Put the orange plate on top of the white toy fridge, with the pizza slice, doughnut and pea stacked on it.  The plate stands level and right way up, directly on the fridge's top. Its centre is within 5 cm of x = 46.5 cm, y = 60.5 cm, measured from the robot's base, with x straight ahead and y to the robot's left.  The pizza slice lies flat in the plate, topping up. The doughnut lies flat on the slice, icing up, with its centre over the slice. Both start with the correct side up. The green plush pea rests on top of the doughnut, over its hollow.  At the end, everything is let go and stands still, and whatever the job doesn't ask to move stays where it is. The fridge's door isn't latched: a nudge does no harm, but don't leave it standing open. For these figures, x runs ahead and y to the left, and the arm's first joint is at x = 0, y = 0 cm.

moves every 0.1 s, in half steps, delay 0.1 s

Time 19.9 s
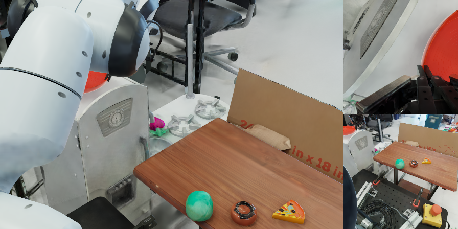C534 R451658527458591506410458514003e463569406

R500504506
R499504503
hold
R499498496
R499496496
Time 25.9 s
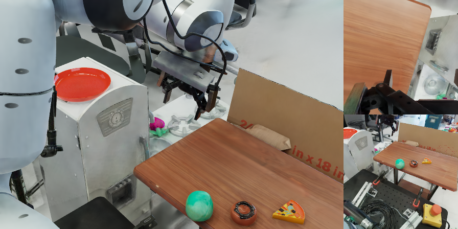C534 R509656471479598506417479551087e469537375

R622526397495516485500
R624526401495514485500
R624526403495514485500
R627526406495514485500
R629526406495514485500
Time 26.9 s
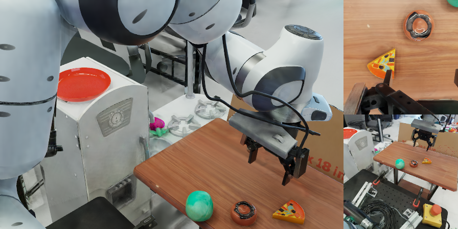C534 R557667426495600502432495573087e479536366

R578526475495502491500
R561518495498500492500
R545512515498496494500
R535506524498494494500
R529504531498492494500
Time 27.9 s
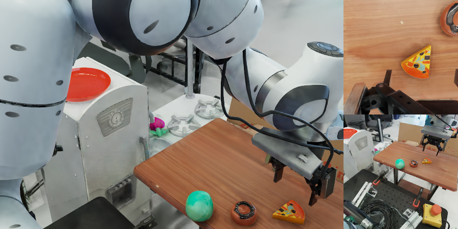C534 R566671420499600500434500575087e483539366

R509500516
R504498507
R500496500
R497496497
R496496495
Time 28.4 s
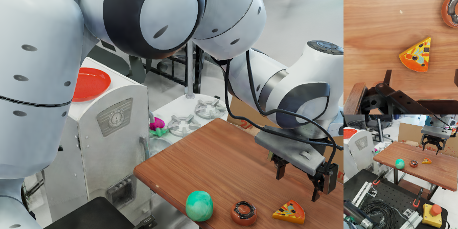C534 R568671422500600500433500574087e485541368

R496496495
R496496495
R496496495
R496496495
R496496495
R494496496
R496510493
R497522490501504502500
R500546487
R503566489500506500500
R504578494
R504584501
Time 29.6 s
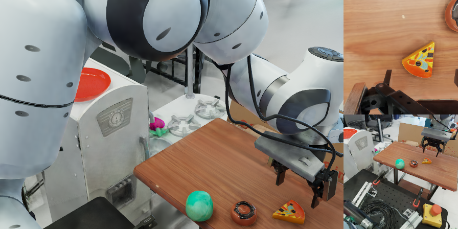C534 R568676419499600498434501575087e486542369

R504578507
R505568509
R506552511
R506538513506502500500
R507524515506502500500
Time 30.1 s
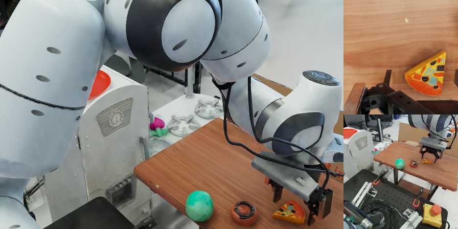C534 R567687418499600497434502575087e489546372

R509516516506502500500
R510512518506502498500
R510512518506502498500
R508514518506502498500
R507514517506502498500
R507514515
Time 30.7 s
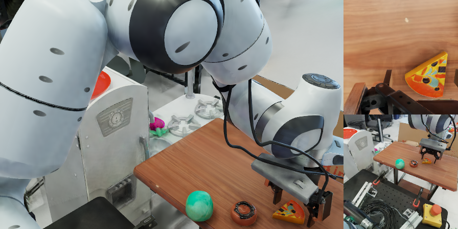C534 R568687419500600498435501576087e490547372

R505510509
R506506504
R504502501
hold
hold
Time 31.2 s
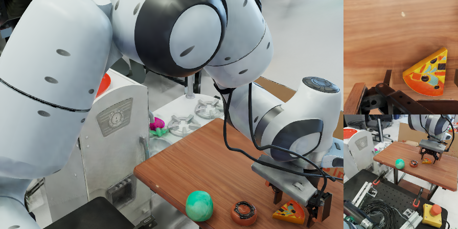C534 R569689420500600499436500577087e491548373

hold
hold
hold
hold
hold
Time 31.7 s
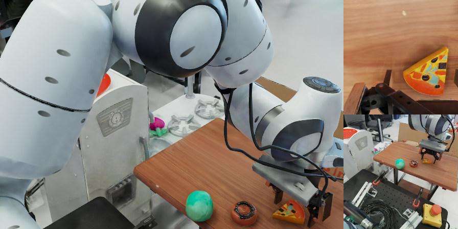C534 R569689420500600500435500576087e491549373

hold
hold
R497498499500500500460
R497498499500500500460
R497498499500500500460
R497498499500500500460
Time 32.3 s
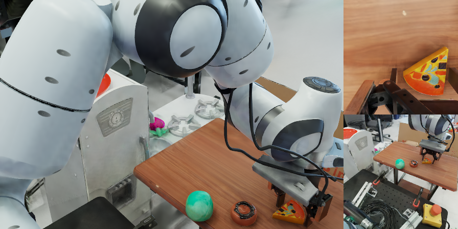C534 R569689420500600500435500576064e491549373

R497498499500500500460
R497498499500500500460
R497498499501500502460
R497498499501500502460
hold
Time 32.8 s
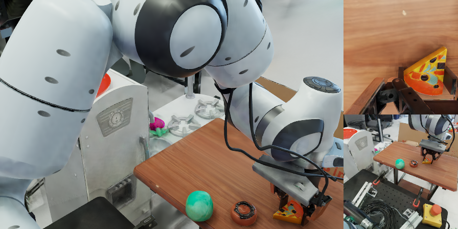C534 R569689420500600500435500576056e491548373

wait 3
R497482499
R497464499
R489432504
R482408508
R454408527
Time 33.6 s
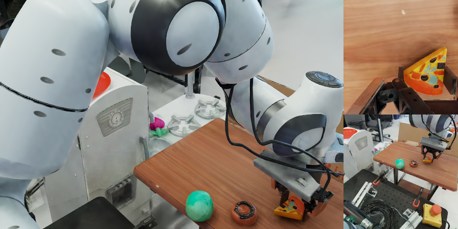C534 R569683421499600501435499576056e488545371

R428418544
R391438571
R364454588495502497490
R350460597492502496490
R349462597492502496490
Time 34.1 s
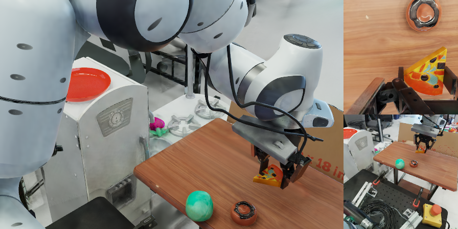C534 R551670436498600503434497575056e479538370

R352458594494504496490
R357456592494504496490
R363456590494506496490
R366456592494506496490
R366458594494504494490
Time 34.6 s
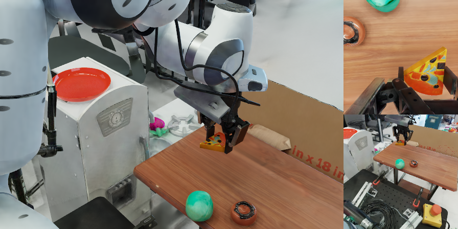C534 R522662457497600502434496575056e468534372

R370458599494504494490
R372458604494504494490
R376458610496506493490
R377460613496506493490
R378466617496506493490
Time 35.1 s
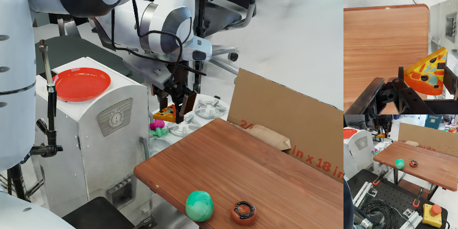C534 R493654476497600502433496574056e459534375

R377476622494506494490
R379486625494506494490
R378498630496506493490
R377508634496506493490
R376518637496506493490
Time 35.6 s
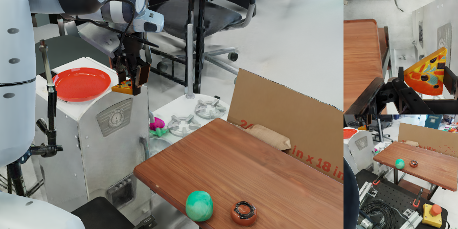C534 R465647496496600502433496574056e453539384

R375524639496506493490
R377530639495506491490
R379534638497506490490
R396534626497506490490
R411534615497506490490
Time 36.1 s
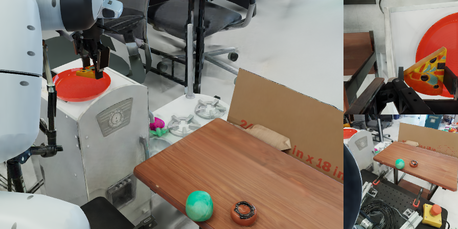C534 R439647516496600500433497574056e447552398

R442532592498508492490
R463528575499508492490
R487526552499508492490
R501522535501506489490
R505520523501506489490
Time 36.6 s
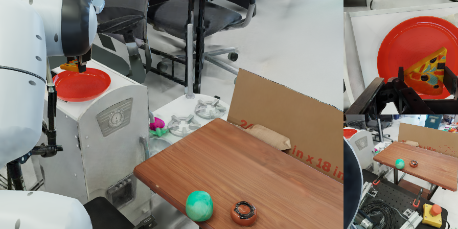C534 R430649526495600500433497574056e442565407

R506518517499506490490
R504516511499506490490
R504518511499506490490
R500516513499504492490
R499512511500504494490
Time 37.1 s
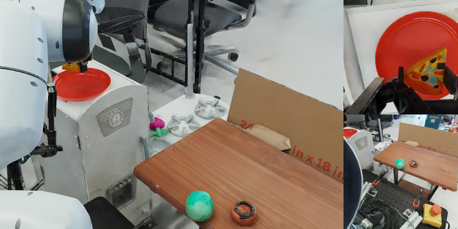C534 R430651527498600499434499575056e442568408

R502504508
R506498504
R506494500
R505494496
R501496496
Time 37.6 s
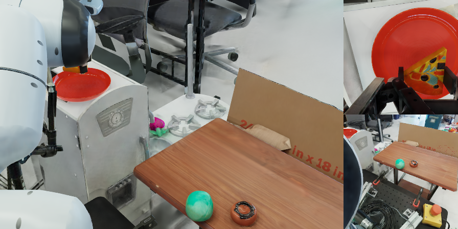C534 R430652529500600500436500576056e441571410

R498498494
R498498494
R498498494
R498498494
R498498494
R498498494
R498518492
R499536492
R499558490
R498572494
R500574500
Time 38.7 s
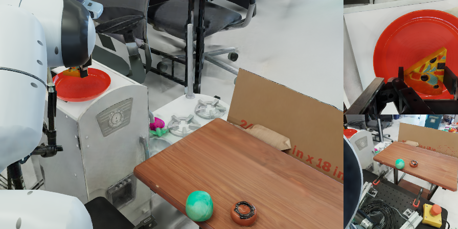C534 R430657527500600498435502576056e441571410

R501568504
R501554508
R501540510
R500524513
R500516513
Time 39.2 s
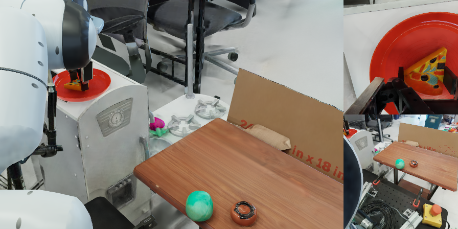C534 R430666526500600497435502576056e441572410

R500510513
R500510513
R502510512
R502510512
R501510510
R502508506
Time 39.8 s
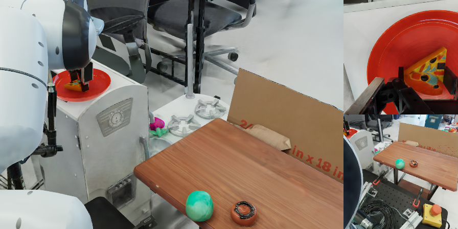C534 R430666527500600499435501576056e441572410

R501506504
hold
hold
hold
R500500500501498502518
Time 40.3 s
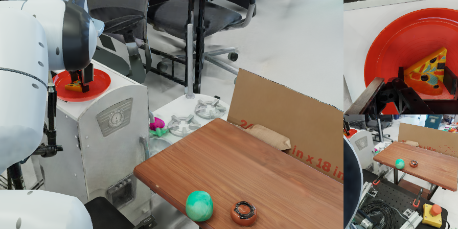C534 R430667527500600500435500576056e441573411

R500500500501498502518
R500500500500498500518
R497498499500498500512
R497482499
R497466499
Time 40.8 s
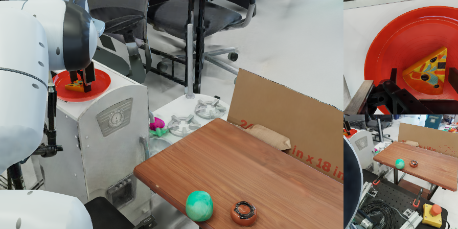C534 R430667527500600500435500576074e441572410

R497432499
R497400499
R510384486
R521382474496500501500
R549412450494502502500
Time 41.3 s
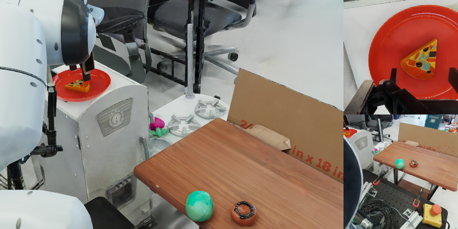C534 R431654528501600502436499577074e442567408

R572442429494504502500
R600472398492504502507
R619488380495506504507
R629494366497506503508
R630492357497508505500
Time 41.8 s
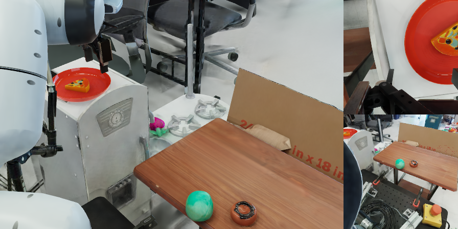C534 R451648517501600501440500580081e448554399

R626494350497508505505
R622496349499508504500
R615502347501508504500
R611508349501506504500
R604514347501506504500
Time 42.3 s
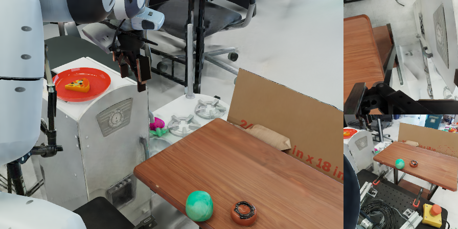C534 R478651494501600499445502584086e456540385

R601518350501506504500
R599522352503506503500
R596522355503506503500
R597522357503506503500
R597522359503506503500
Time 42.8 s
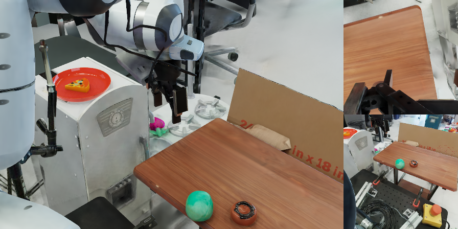C534 R500658468501600498450503586086e460533374

R599520363505506503500
R600520367505506503500
R599520369505506503500
R599520371505506503500
R597520378505506503500
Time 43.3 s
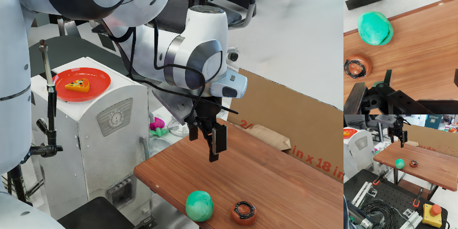C534 R522666442501600498454502589086e465530366

R597520383505504503500
R584514401505504503500
R572512418
R552506447
R536504469504500501500
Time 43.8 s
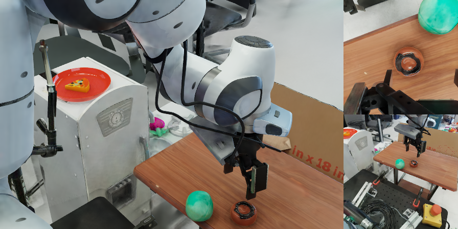C534 R538670421500600498458502591086e469530362

R520500491
R509498503
R505496509
R505496509
R505496509
R505496509
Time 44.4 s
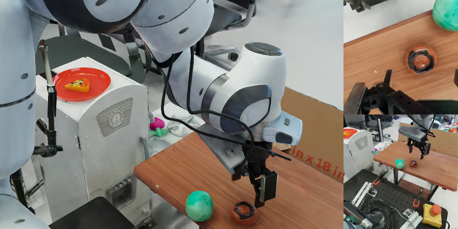C534 R540671419500600499458501591086e470530361

R504496507
R504496505
R503496503
R505496503
R505496503
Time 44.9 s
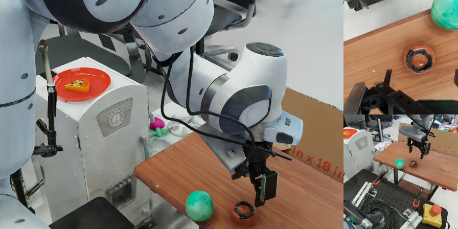C534 R540671419500600500458500591086e470530361

R503498503
R503498501
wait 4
R497514499
R496528499
R496550501
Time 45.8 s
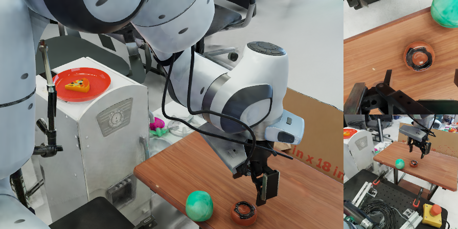C534 R541671419500600500458500591086e471531362

R497566503
R499576504
R499578504
R498568507
R499558509
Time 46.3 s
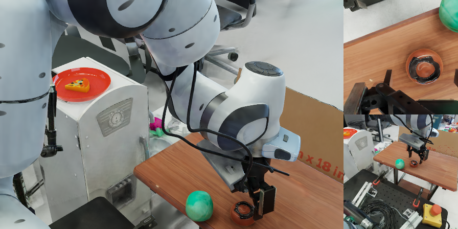C534 R540683418499600499458501591086e475535367

R501540510
R502528512
R503516510
R503508510
R501504508
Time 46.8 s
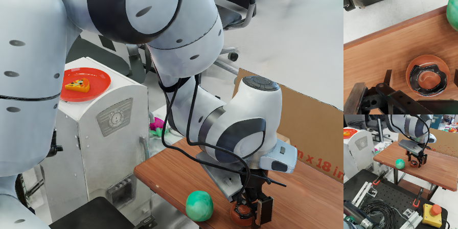C534 R540688419499600499458501591086e478538371

R501502508
R500502506
R498502507
R499504504
hold
hold
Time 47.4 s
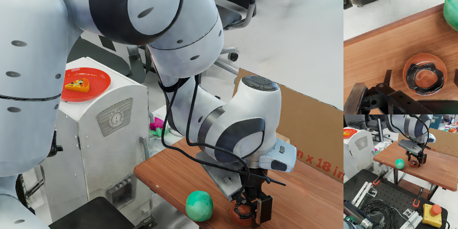C534 R540688420500600500457500591086e478538371

hold
hold
hold
hold
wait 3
R498498501500500500460
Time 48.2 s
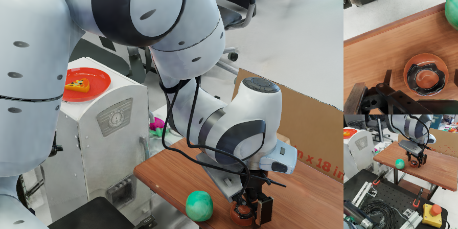C534 R540689420500600500458500591086e479538370

R498498501500500500460
R498498501500500500460
R497498499500500500460
R499498498500500500460
R499498498500500500460
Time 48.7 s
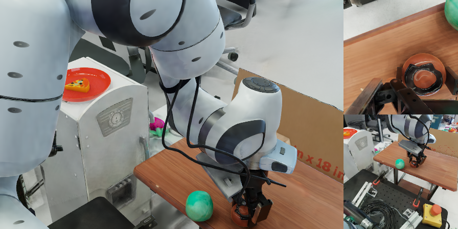C534 R540689420500600500458500591060e479538370

R499498498500500500460
R499498498500500500460
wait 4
R499482498
R499466498
R493436504
R487410506
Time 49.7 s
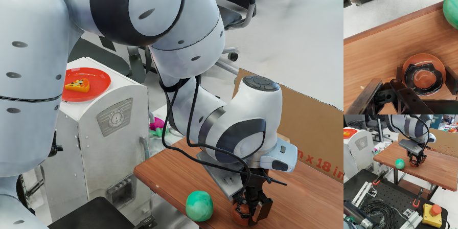C534 R541686421500600501458499591060e477537369

R462404525496504501490
R441410544496506501490
R412426573494508500490
R393440591494510500490
R381450606494512500490
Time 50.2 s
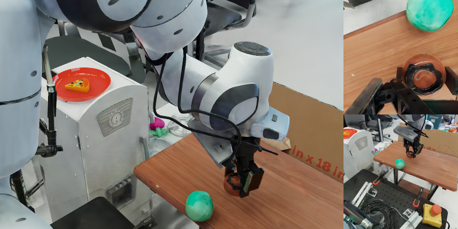C534 R531671432499600503459497591060e469532365

R379452613494514500490
R386452617493516498490
R394450620493516498490
R396448622493516498490
R399450623493516498490
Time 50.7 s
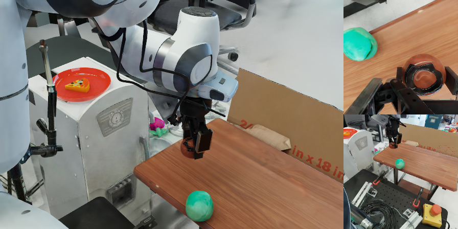C534 R507663455498600503466496594060e461530368

R400452625491516497490
R403458628491516497490
R402464633491516497490
R403470636492516496490
R401478637492516494490
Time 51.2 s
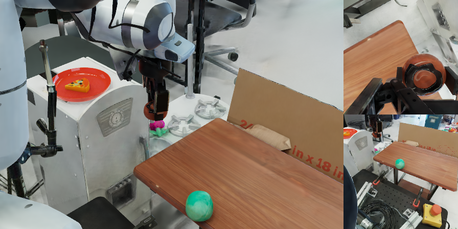C534 R484652478497600503473496596060e456532374

R399484638492516494490
R398494638492516494490
R396500641492518494490
R394508639492518494490
R391514643492518494490
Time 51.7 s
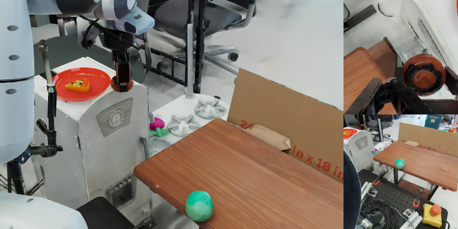C534 R461646501496600503480496598060e451541387

R392520640491518492490
R395526637493518492490
R412528623493518492490
R426528610495516491490
R454526584495514491490
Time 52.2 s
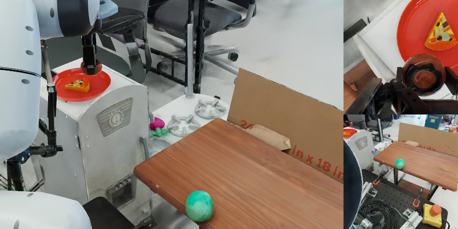C534 R438647522496600501486498599060e445556401

R473524566495512491490
R493520544498510492490
R505518530498508492490
R512516517497508490490
R513514508495508491490
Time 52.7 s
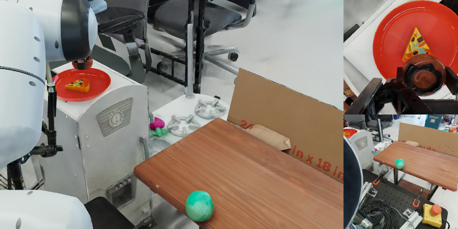C534 R433648529496600501488498599060e442568409

R512514505495508491490
R511514503497508490490
R508514504498506492490
R504508505498504494490
R501500504
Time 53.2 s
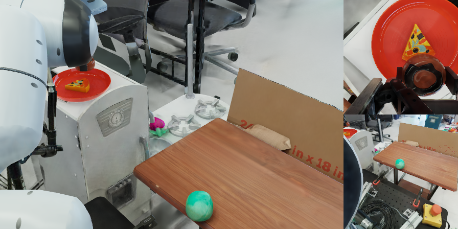C534 R435650529499600499491501600060e441571410

R501496504
R503494501
R502496499
hold
hold
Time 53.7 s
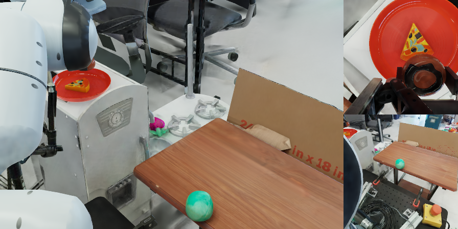C534 R435650530500600499492501600060e441573411

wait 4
R492516496
R484532495
R475552495
R470564497
R475566502
R482560504
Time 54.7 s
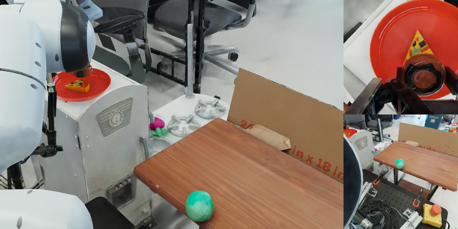C534 R431657529500600497491503600060e440575411

R493544504
R497530505
R502514506506500500490
R500506506506500500490
R499502504
